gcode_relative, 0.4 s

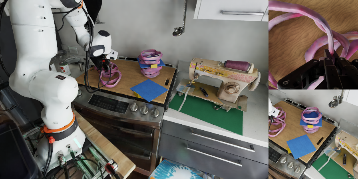R 484 329 121, 15 36 -92, 14 91 38, 6. Camera -78 -518 646, 59 56 -59, 68 -73 -2

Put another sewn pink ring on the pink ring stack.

G91 G1 X5.9 Y-5.2 Z35.5 A-0.4 B-0.4 C2.9 S0.0
